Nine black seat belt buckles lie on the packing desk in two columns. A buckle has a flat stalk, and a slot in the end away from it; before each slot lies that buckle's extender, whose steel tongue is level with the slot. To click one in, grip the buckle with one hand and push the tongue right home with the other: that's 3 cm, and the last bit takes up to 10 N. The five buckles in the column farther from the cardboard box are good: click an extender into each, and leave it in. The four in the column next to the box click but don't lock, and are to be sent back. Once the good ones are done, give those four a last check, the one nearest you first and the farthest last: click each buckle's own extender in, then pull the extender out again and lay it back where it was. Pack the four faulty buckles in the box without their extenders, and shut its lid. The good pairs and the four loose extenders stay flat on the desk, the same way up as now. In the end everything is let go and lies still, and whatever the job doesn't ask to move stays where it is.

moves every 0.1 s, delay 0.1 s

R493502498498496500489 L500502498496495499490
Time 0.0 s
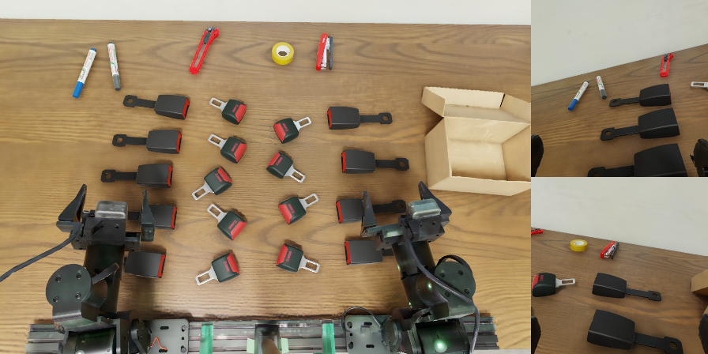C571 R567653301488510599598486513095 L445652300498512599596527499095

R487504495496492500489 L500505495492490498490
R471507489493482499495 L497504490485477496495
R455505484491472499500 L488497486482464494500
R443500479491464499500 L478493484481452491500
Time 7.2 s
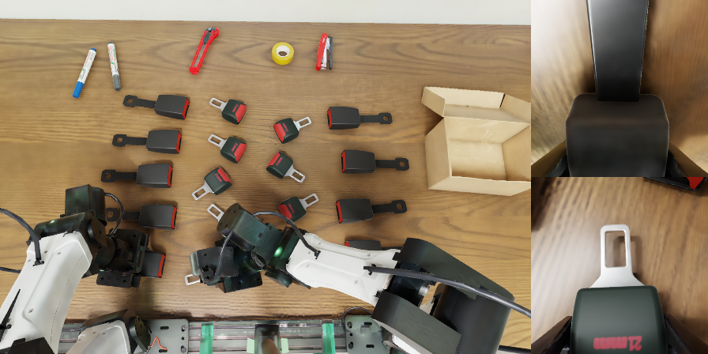C571 R485693267439578487480501598050 L451692272522597496512501599050

R479497507500534500490
R484498508500529500490
R487499509500523500490
R491499510501516501490
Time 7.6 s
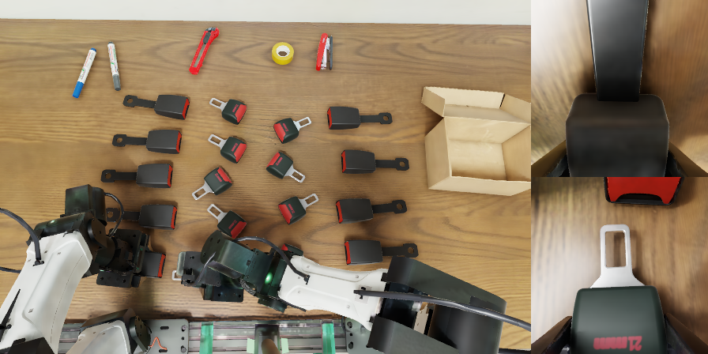C571 R479692266439579503507501600050 L451692272522597496512501599050

R493499509501510501490
R494499508502506501490
R495499507502504501490
R495499506502503500490
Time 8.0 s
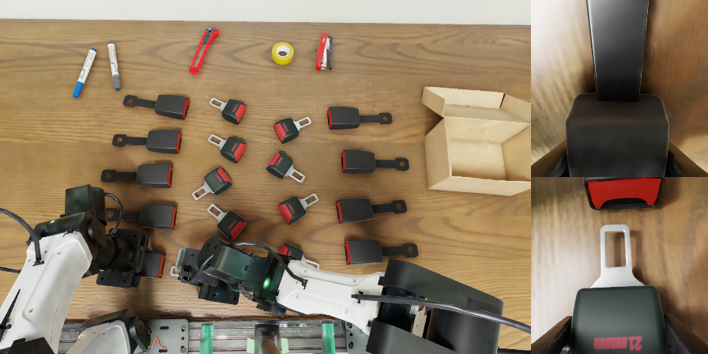C571 R478692266439579507515502599050 L451692272522597496512501599050

R495499506502503500490
R495499505502502500490
R497499503
R498499501
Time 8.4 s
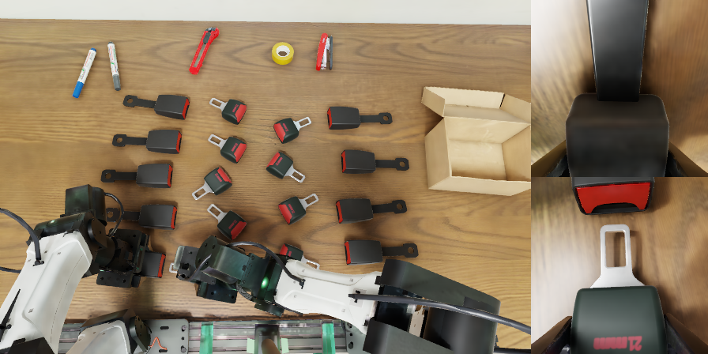C571 R477693268439579510517501599050 L451692272522597496512501599050

R498499501
R499499501
R499499500
hold
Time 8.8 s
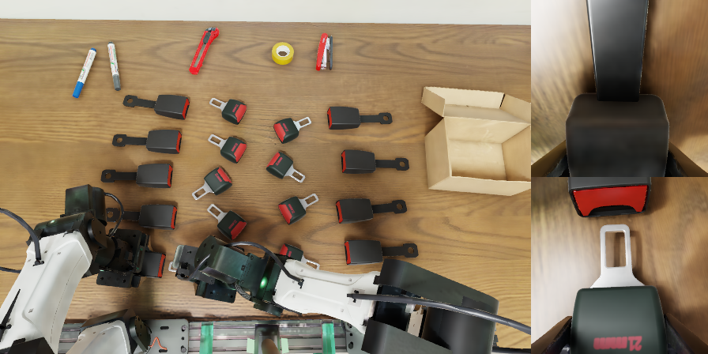C571 R477693268439579511518500598050 L451692272522597496512501599050

hold
R497499500
R494498500501499501490
R492498500
R491497499500498502490
R485497499500497503490
R481497499500497504490
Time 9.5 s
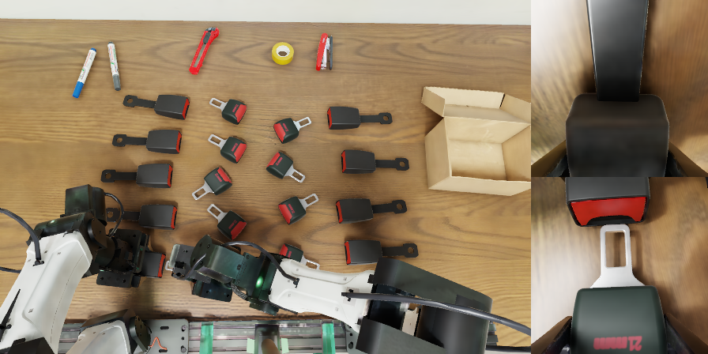C571 R475692269439578511518500598050 L451692272522597496512501599050

R478497499500497505490
R479497498500497504490
R479494498500497505490 L503499499500500498490
R476490498501497507490 L507499498500500496490
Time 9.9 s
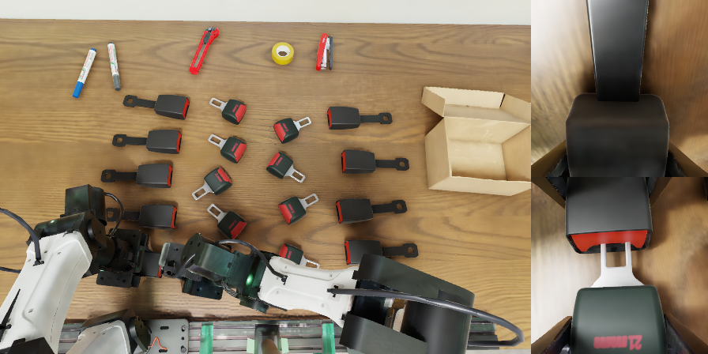C571 R470692270437577511517500599050 L450692272522597496512501599050

R481490497501497506490 L507499499500500496490
R485491498501498505490 L507500499500500496490
R488491499500498505490 L507500499500500496490
R488491499500498505490 L507500499500500496490
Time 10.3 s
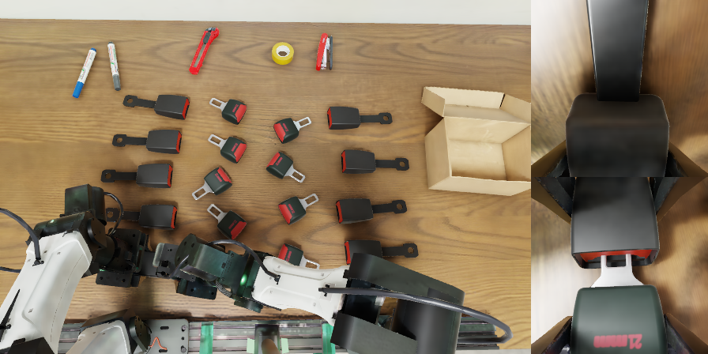C571 R467692269436576511516500599050 L450692272522598497512501599050

R488491499500498505490 L507500499500500496490
R489491499501498504490 L507500499500500496490
R489491499501498504490 L507499499500500496490
R489491499501498504490 L507499499500500496490
R490491499500498504490 L506500499500500496490
R492491499500499504490 L504500499
R492491499500499504490 L505500499
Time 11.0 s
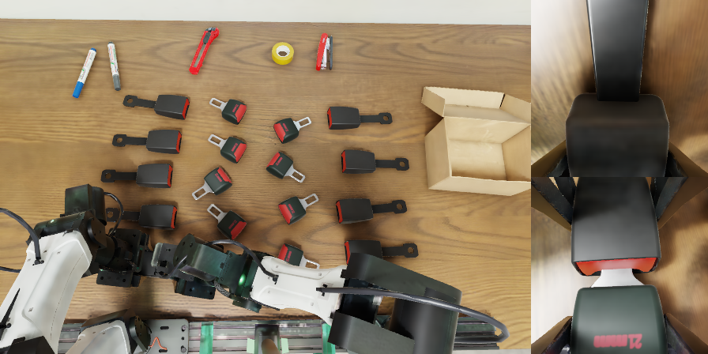C571 R466692269435575511516500599050 L451692272523597496512501599050

R492491499500499503490 L505499499
R493492499500499503490 L504500499
R493491499500499504490 L504500499
R493492499500499503490 L504500499
R493492499500499503490 L504500499
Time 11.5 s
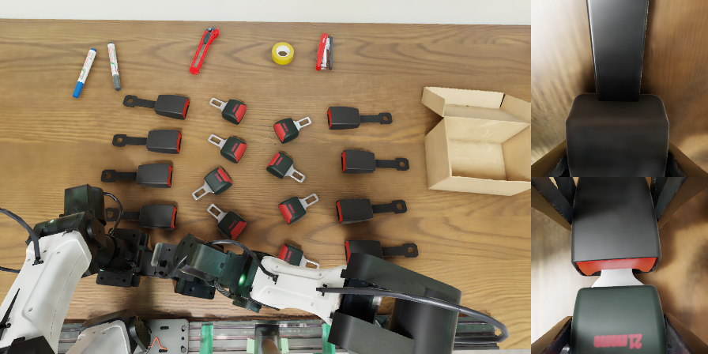C571 R466692269435575511516500599050 L450692272523597497512501599050

R493492499500499503490 L504500499
R493492499500499503490 L504500499
R493492499500499503490 L504500499
R493492499500499503490 L504500499
R493492499500499503490 L504500499
R497496499500499498527 L500500500500500500536
R502501498499499494527 L497500501501500502536
R502500498499499495522 L495500502501500503528
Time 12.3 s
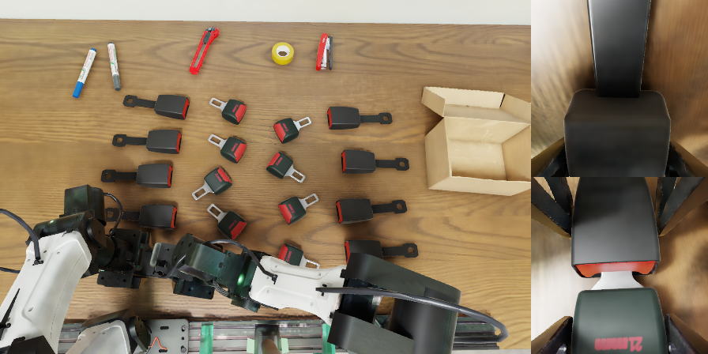C571 R465691270435575511516499599065 L452692272527596497512500599070

R512510498498500493500 L486501502500501509500
R517505499498501494500 L483497504500501511500
R517496500499501495500 L481492505500501511500
R524477502499502496500 L479477508500501512500
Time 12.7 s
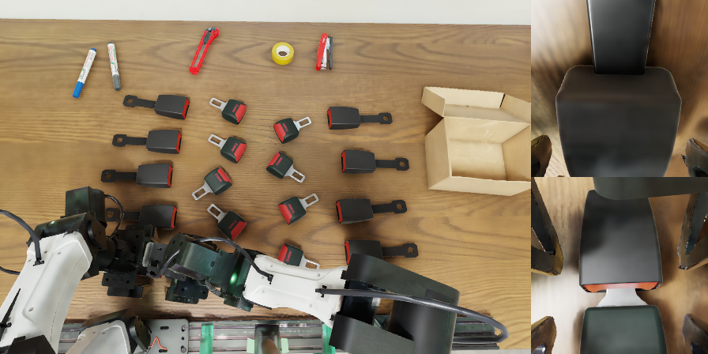C571 R464690269437577510515500599076 L455692271532595496511500599084

R529456505500504499500 L476462515503501513500
R539455524502516504500 L476461538506499515500
R551469543502528506500 L479468554507498517500
R569498555500537502500 L483479562504495517500
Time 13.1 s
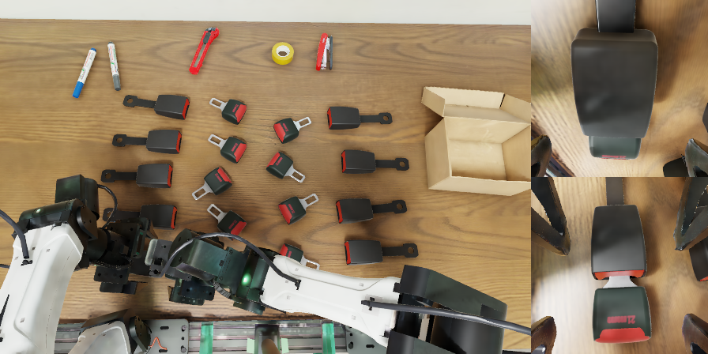C571 R469677271435574513520499598076 L455682275532594495512501599084

R577514557498542499500 L484486563501492517500
R566514545499536498500 L482491552501491517500
R554509534499529499500 L480493543503492517500
R538507520499519499500 L478494528503494517500
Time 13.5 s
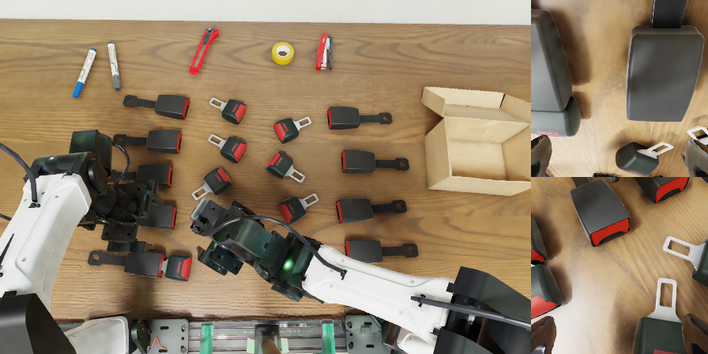C571 R485676287441572537552500585076 L457678290531595494509503600084

R530509510498512498500 L477495521504496516500
R524510503498508497500 L476496516504497516500
R523510501498506496500 L476497515504498515500
R522510501498506496500 L476497515504498515500
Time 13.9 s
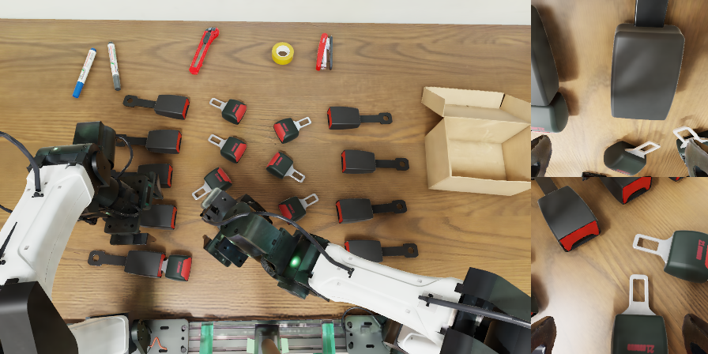C571 R488676290443571542559500581076 L458678292530595494506504600084

R522510500498505497500 L476496515505498515500
R518509500498504497500 L478498511504499514500
R512507500499503497500 L481500505502499513500
R506503500 L484500502501500511500
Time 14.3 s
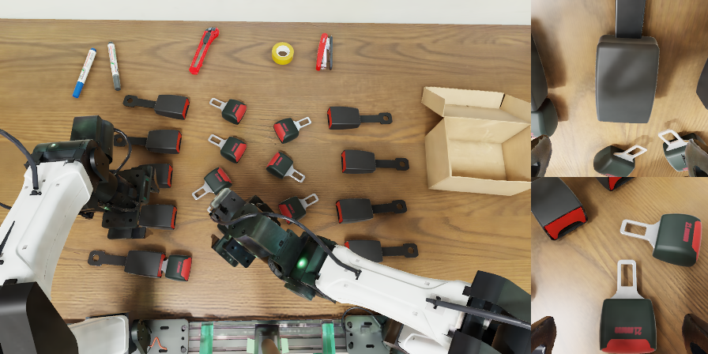C571 R492678290446572543563500578076 L455677296526597498505501600084

R503501500 L487500501500500509500
L491500501501500506500
L494500500500500504500
L498500499
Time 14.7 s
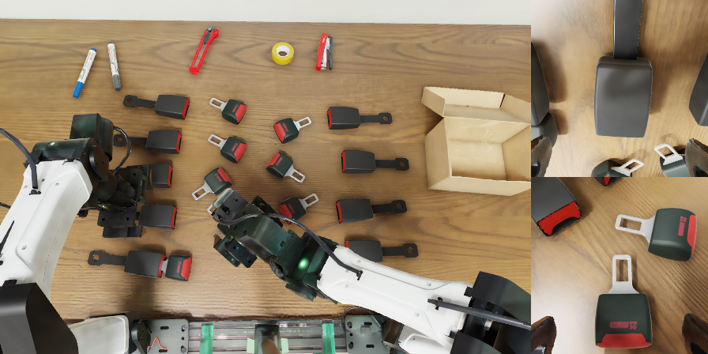C571 R493678291447573544563499577076 L452677296518598498504501600084

hold
hold
hold
hold
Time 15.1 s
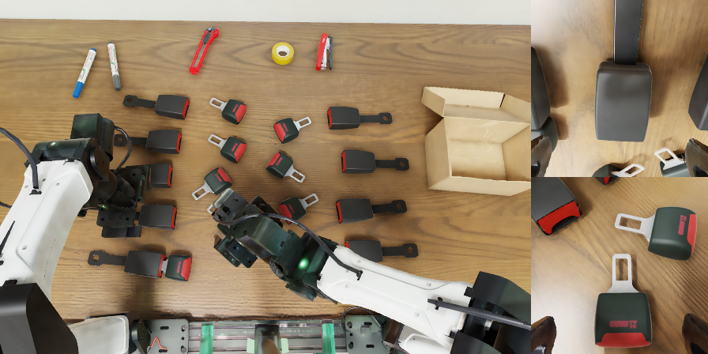C571 R493678291448573544563499577076 L452677296516599498504501600084

R499507501500500500509 L504506498500502499500
R498514502500500500509 L507514497
R497525502 L508527495500503499500
R499538501 L508540489497503499500
R503542500498500497500 L506541488494502499500
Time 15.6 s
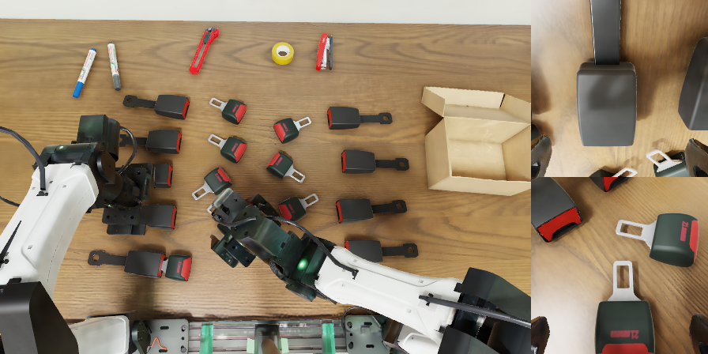C571 R492680291445570545564500577084 L453680299516599503507495600084

R504538500498500496500 L504538488493501499500
R503527500498500497500 L503529489493500499500
R502519500 L502522489494500499500
R501513500 L502516488494500499500
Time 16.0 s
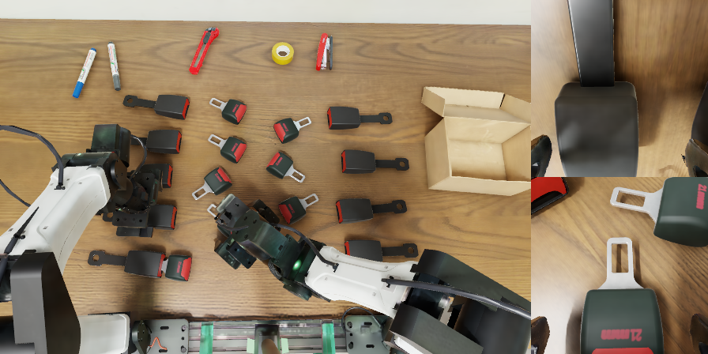C571 R493689291447572545564499577084 L454688299516599503508496600084

R500510500 L501514487494500499500
R500510499 L501512487494500499500
R500510499 L502512487494500499500
R500510499 L502512487494500499500
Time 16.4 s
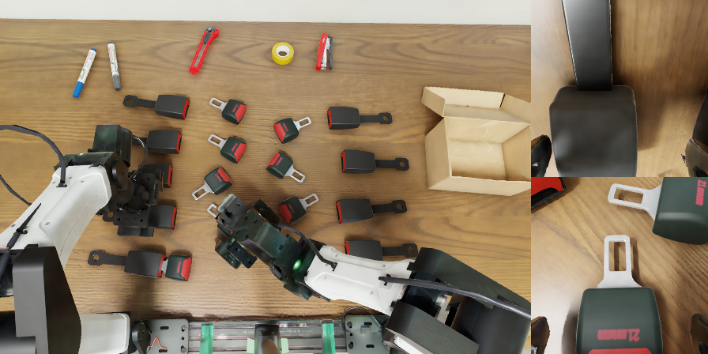C571 R493690292447572545564499577084 L454689300516599502508496600084

R500509499 L502512487495500499500
R500507499 L501509490496500499500
R499503499 L501504495
R499501499 L501502498
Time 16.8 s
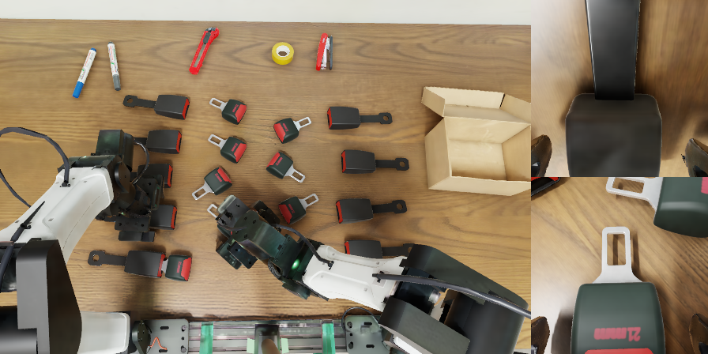C571 R494692292448573545564499577084 L454692297516599498508500600084

R499500500
hold
hold
hold
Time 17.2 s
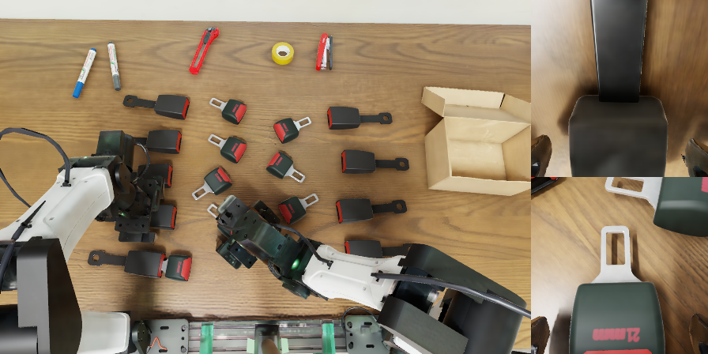C571 R494692292448573545564499576084 L454692296516599498508501600084

hold
R499500500500499500460 L500500500500500500460
R499500500500500500460 L500500500500500500460
R499499500500500500460 L500500500500500500460
R499499500500500500460 L500500500500500500460
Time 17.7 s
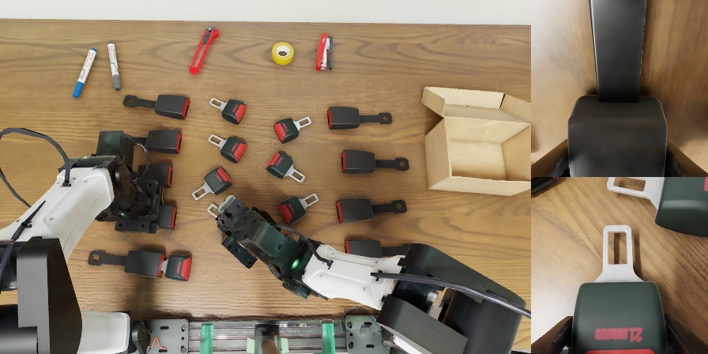C571 R493692292448573544564499577050 L454692296516599498508501600050

R499499500500500500460 L500500500500500500460
R499499500500500500460 L500500500500500500460
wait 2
R495498499500497501490 L500500500500501500490
R492496498500493501490 L500500500500503500490
R482494495500485501490 L500500501500507500490
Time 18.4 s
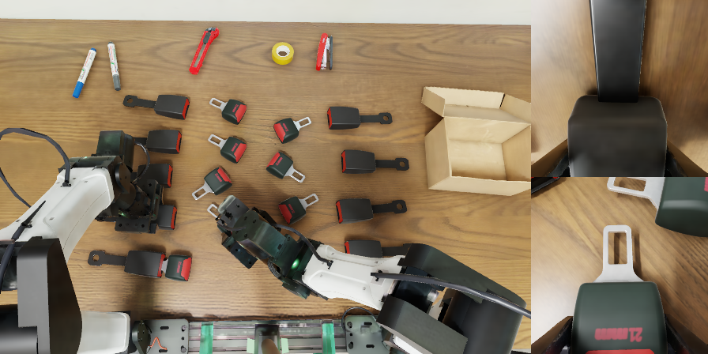C571 R493692291448573544563499577050 L454692296516599498508501600050

R473492492500477501490 L500500501500511500490
R467494490500472501490 L500500501500515500490
R465496488501470502490 L500500502500517500490
R472497490501475502490 L499500503500515500490
